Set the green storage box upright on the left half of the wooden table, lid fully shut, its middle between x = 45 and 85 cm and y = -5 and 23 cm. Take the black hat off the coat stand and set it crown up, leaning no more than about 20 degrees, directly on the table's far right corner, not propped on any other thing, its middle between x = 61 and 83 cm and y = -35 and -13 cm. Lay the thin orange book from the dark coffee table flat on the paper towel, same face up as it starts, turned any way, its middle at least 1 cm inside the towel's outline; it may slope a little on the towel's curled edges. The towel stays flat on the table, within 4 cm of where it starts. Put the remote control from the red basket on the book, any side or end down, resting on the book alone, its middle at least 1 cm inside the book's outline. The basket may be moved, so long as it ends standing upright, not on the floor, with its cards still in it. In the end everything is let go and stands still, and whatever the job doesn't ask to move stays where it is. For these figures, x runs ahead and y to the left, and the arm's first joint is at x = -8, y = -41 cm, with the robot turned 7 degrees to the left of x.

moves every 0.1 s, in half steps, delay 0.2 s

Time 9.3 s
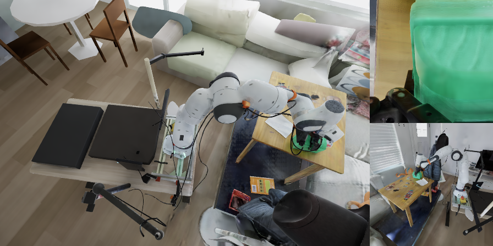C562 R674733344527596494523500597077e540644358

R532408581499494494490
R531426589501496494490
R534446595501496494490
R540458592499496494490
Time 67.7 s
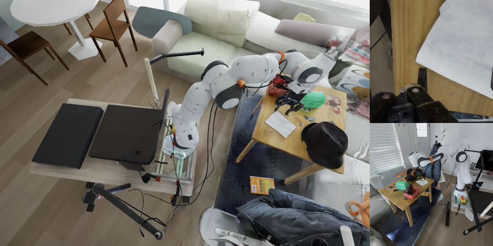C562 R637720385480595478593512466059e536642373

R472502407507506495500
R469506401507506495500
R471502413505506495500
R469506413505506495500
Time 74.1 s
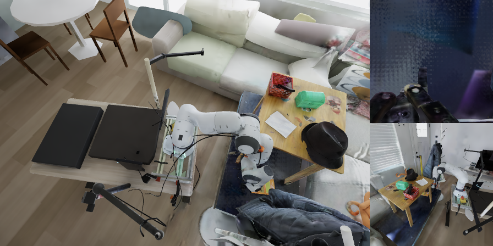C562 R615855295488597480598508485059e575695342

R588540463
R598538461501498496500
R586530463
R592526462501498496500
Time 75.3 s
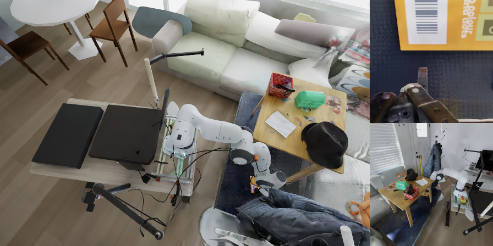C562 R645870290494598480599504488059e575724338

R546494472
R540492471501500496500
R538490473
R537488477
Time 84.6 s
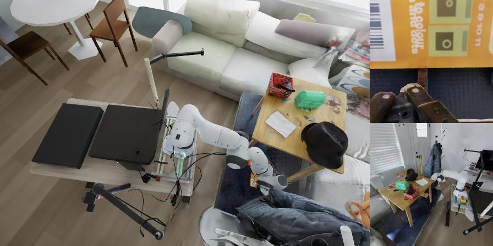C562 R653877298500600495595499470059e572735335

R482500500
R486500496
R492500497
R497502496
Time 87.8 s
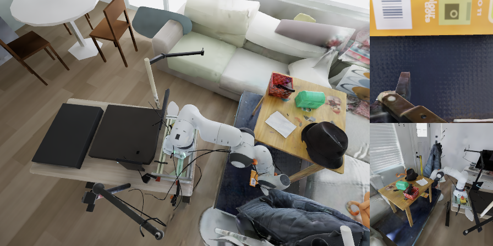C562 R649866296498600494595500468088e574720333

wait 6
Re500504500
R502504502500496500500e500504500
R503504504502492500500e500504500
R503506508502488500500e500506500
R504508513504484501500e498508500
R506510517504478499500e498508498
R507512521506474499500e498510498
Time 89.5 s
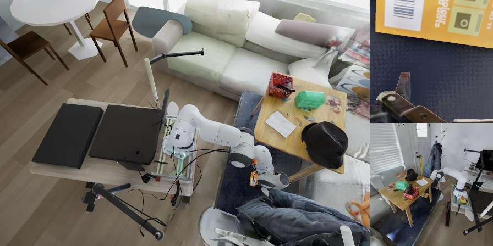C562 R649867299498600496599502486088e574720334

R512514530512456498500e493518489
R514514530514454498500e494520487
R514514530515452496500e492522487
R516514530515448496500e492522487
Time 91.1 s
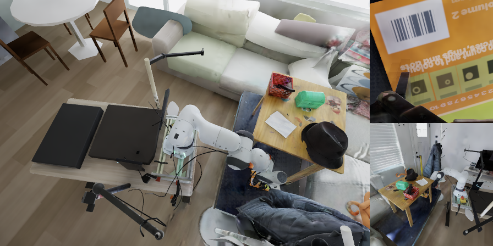C562 R654873319502599514548487587088e573726332

R520502529514434484500e489526489
R522500529513434481500e489524489
R523500527513436481500e489524489
R523498525513436481500e489524489
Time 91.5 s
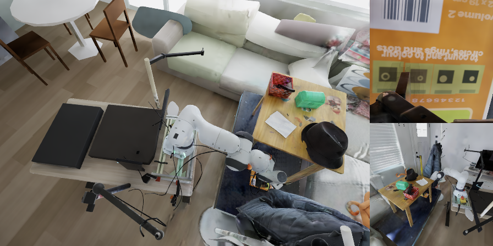C562 R656873324503598520513480597088e572728331

R521496523513436480500e489524490
R523496521511438479500e489524490
R522494519511440477500e489522490
R524494519511442477500e489522490
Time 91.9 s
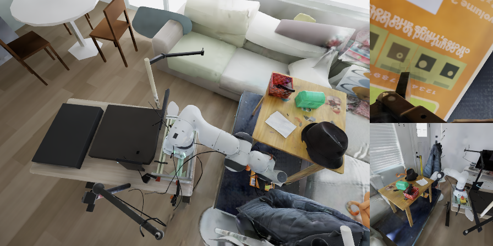C562 R658873329505597525477477595088e571730330

R522494517509444477500e491522491
R524492517509446477500e491522491
R522492515509448477500e491522491
R522492513509450479500e491522493
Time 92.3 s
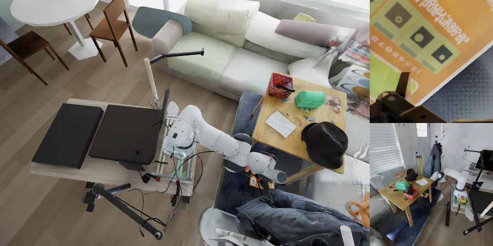C562 R661873333507595529446479582088e571731330

R523490511509454479500e491522493
R523490509509458479500e491520493
R521490507507460479500e491518491
R519490507507462481500e491518493
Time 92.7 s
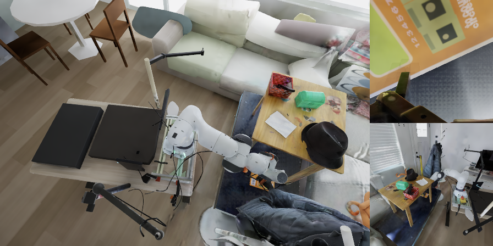C562 R663872336508594533425484564088e570733329

R518492504507466481500e491518493
R518492502506470483500e491518493
R516492500506474485500e493516493
R516492500506476487500e493516493
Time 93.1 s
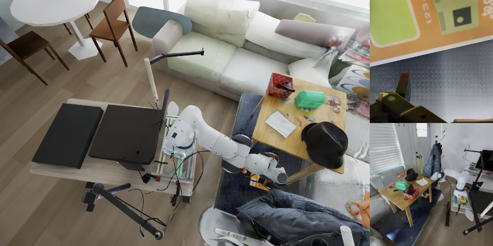C562 R665871338510593536412492547088e570734329

R514490500506480489500e493514493
R514492498506484489500e493514493
R511492495505488493500e493512493
R509494493505492495500e495512495
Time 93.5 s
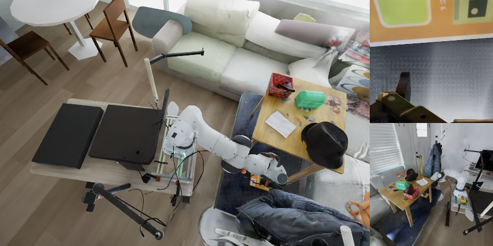C562 R666871340512592538406498535088e569734329

R509494491504496497500e495510495
R507494491
R507494493
R507494493506502499500
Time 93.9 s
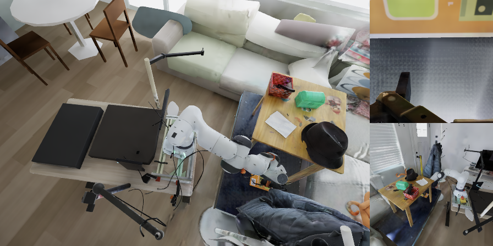C562 R666870340512592538405500531088e569735328

R507496493
R505498495
hold
hold
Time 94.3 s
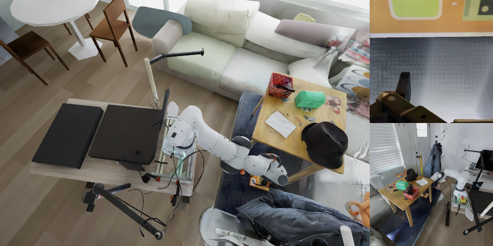C562 R667870339513591540405500531088e569735328

hold
hold
hold
hold
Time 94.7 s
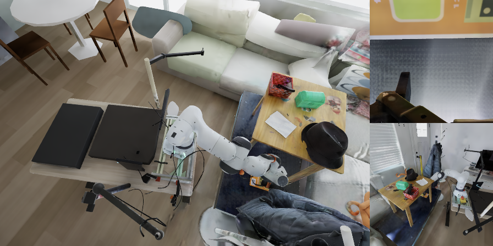C562 R667870339513590541405500532087e568736328

hold
R500512498
R500524498498498502500
R500534498
R502540498496498501500
R504536499
R500532498
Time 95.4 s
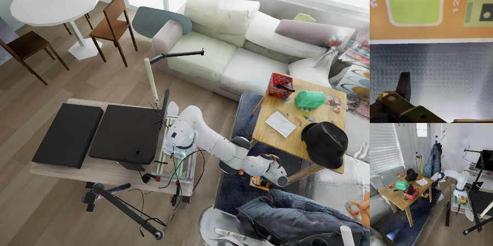C562 R667872339512590541405499531087e568739329

R496526497e505516525
R495518495e508506519
R495512495
R496510497
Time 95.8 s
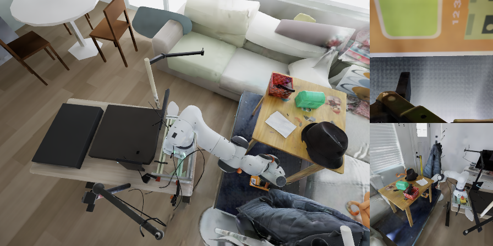C562 R666876340512590541405499531087e568743332

R494508497
R495508495
R495508495
R494508497
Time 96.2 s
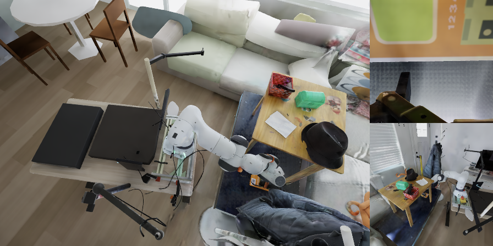C562 R665877340512590541405499530087e568743333

R494508497
R492508497e509488511
R494508497e509488511
R497506496
R499502494492500499500
R499502494494500499500
R497502494494500499500
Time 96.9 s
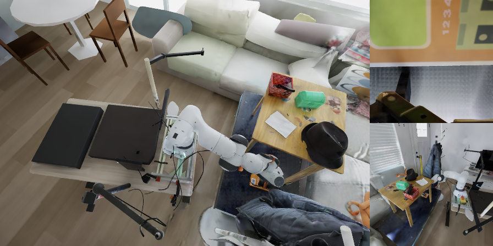C562 R665878340512590542405499530088e568744334

R495500495
R495500495
R495500495
R494502497
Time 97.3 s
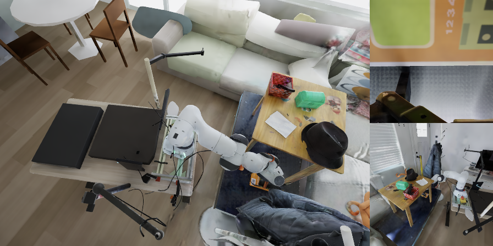C562 R665878340512591540405500530088e569743335

R494502497
R494502499
R494502499
R494502499
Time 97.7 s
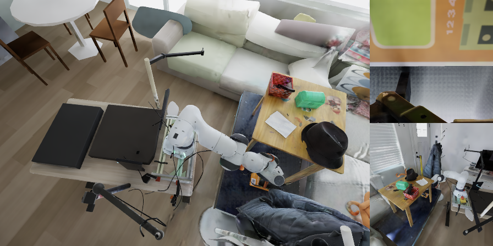C562 R665878340513591539405500530088e569743335

R494502499
R496502499
R496502501
hold
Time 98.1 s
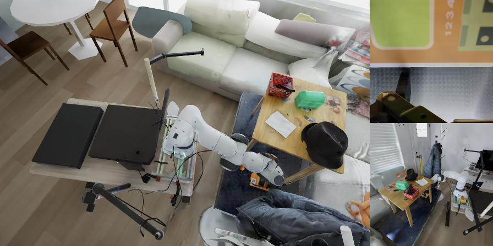C562 R665878339513591539405500530088e569742334

R496502501
R494504501
R494506503
R494506503
R494506503
R494506503
R494506503
R494506503
R494506503
R494506501
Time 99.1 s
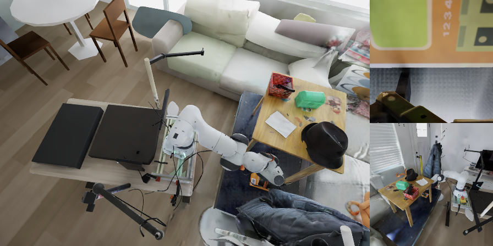C562 R665878339512591539405500530088e569742334

R496506501
R496506501
R496506501
R496506501
R496506501
R496506501
R496506501
R494504501
R492502499500502500500
R493502495500506502500
R495502491500506502500
R496502487500508502500
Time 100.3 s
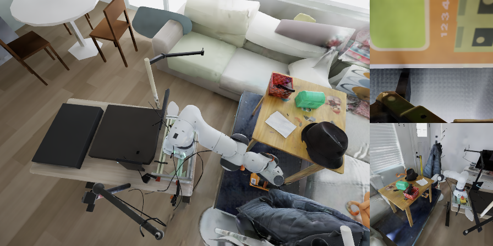C562 R664878339513591539405500530088e569741334

R498502484498510502500
R501502480498512502500
R501502478498512502500
R501502476496512501500
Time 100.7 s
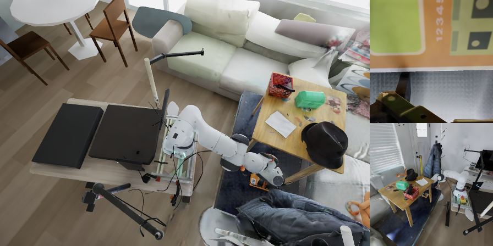C562 R664878339513591539405500533088e569741333

R502502472496512501500e505496509
R504502470496512501500e505496509
R504502468494512501500
R504504470494510501500
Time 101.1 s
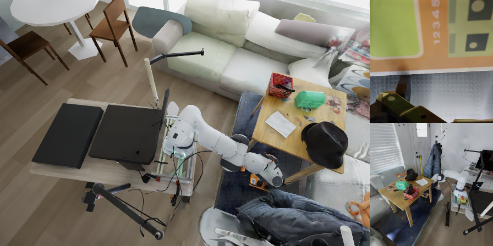C562 R663878338515591539407499537088e569740333

R506504473494510501500
R506502473494512501500
R506502473494512503500
R500500500500500500500
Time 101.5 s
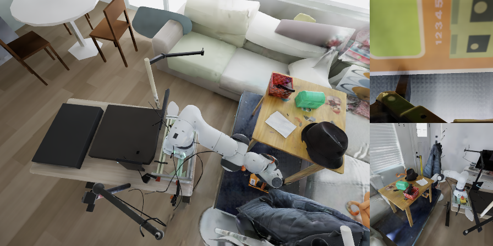C562 R663878335516591538408499540088e569739333

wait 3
R498500498500502500500
R497500496
R499500492500504500500
R500500488498506500500
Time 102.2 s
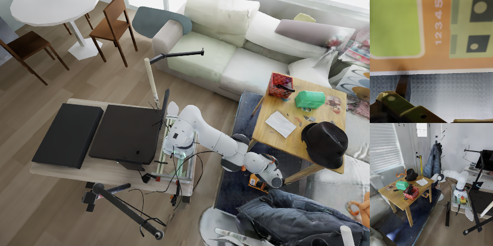C562 R663878335516591538408499540088e569739333

R500500484498508500500
R502502482498510502500
R503502478498510502500
R503502476496512501500
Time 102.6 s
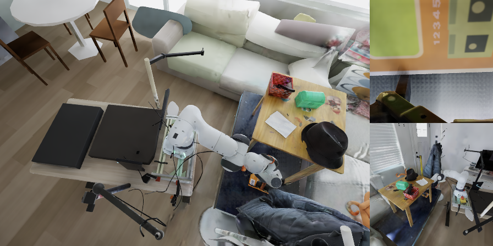C562 R663878335517591538409499542088e570739332

R503502474496514501500
R504502470496514501500
R504502468496514501500
R504502468496514501500e505500511
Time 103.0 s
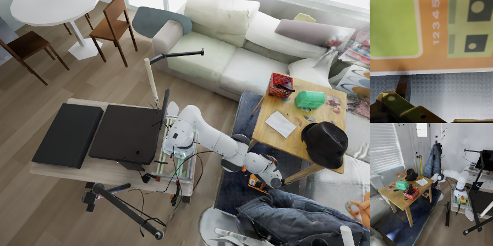C562 R663878334518591537410499544088e569738332

R504502468496514501500e505500511
R504502470494512503500
R505502474494510503500
R500500500500500500500
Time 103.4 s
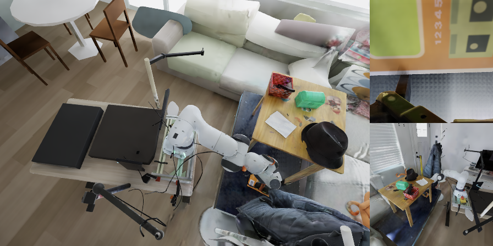C562 R663878331519591536413499549088e570738332

R500500500
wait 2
R498498498
R499498496500504500500
R497498492500506502500
R500498488498508502500
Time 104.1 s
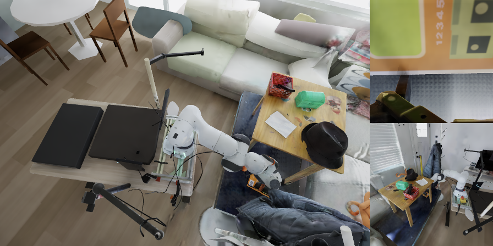C562 R662879330519591536413499549088e570737332

R502498486498510502500
R502498484498512502500
R503498480496512501500
R503500478496512503500
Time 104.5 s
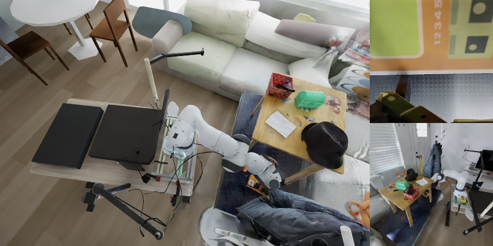C562 R662879329520592535414499551088e570737331

R505500476496512503500
R505500474496514503500
R507500477496516503500
R507500477496516503500
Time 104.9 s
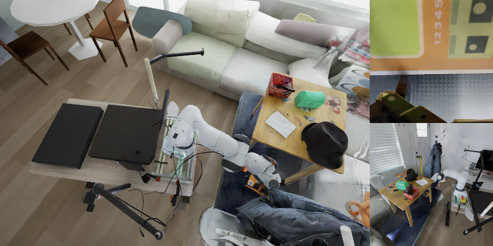C562 R661879328521592534416499554088e570736331

R507500479496516503500
R507500479496514503500
R507500479496514503500
R507500481496514503500
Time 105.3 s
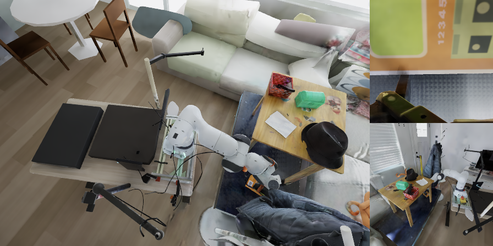C562 R661879325521592532418499557088e570736331

R500500500500500500500
R500500500
hold
hold
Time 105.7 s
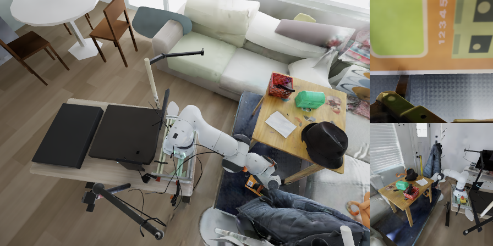C562 R661879324522593531419499559088e570736331

R500498500500500500500
R498496498
R499496494500504500500
R501496492500508500500
R502496488498510502500
R504496486498510502500
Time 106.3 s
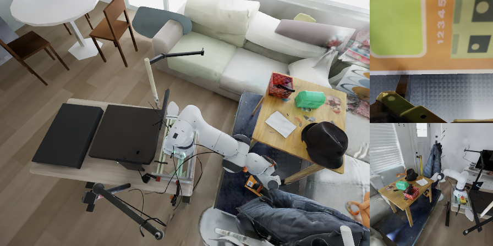C562 R660879324522593531420499559088e570735330

R506496485498512502500
R506496483498514502500
R509496481498514502500
R509496481498514502500
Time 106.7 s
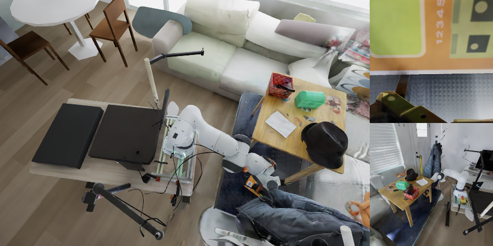C562 R660879323522593530421499562088e570735330

R509496479498514502500
R509496481498516502500
R509496481496516501500
R511496481496516501500
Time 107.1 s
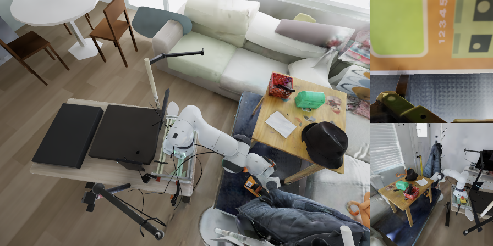C562 R660879320523593528424499565088e570734330

R500500500500500500500
R500500500
hold
hold
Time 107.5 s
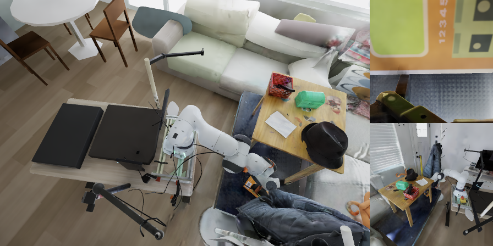C562 R659879319524593527426499567088e570734329

R502500502500500500500
R502500500
R502500498
R501500496500502500500
R501500494500504500500
R499500490500506500500
R500500488498510502500
R500500484498512502500
R502500482498512502500
R503500480498514502500
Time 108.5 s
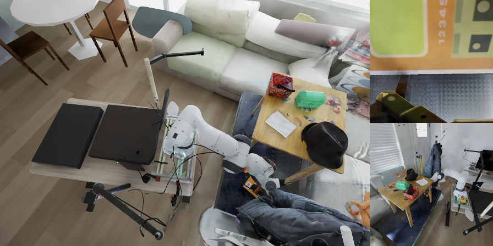C562 R658879319524593527427499568088e570733329

R503500480498514502500
R503500478498516502500
R503500478498516502500
R503502478498516502500
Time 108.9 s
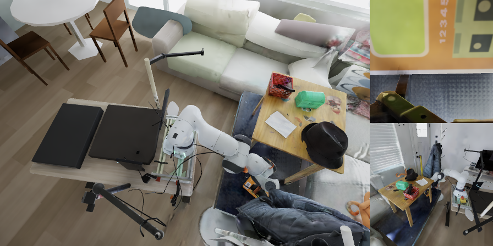C562 R658879317525594525429499571088e570733329

R503502478498516502500
R500500500500500500500
R500500500
R502500512
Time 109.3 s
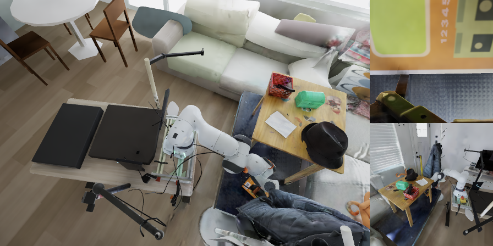C562 R657879316525594524432499573088e570733329

R502500512
R503500510500500500500
R503500506
R503498504500504500500
